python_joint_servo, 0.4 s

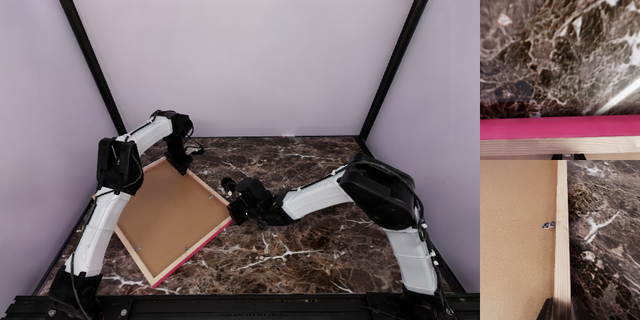R joints 63 124 70 15 10 8, 313 51 25, 56 55 -62, 71 -71 0, 14. L joints -17 150 141 -79 0 29, 486 253 24, 2 0 -100, -71 -70 -1, 7. Camera -177 16 671, 75 1 -66, 0 -100 -1
right.servo_j([1.091, 2.163, 1.222, 0.259, 0.180, 0.140])
right.gripper.move(0.014)
left.servo_j([-0.296, 2.622, 2.463, -1.385, -0.006, 0.501])
left.gripper.move(0.007)

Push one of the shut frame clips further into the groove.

right.gripper.move(0.000)
left.servo_j([-0.298, 2.630, 2.449, -1.372, -0.003, 0.513])
left.gripper.move(0.022)
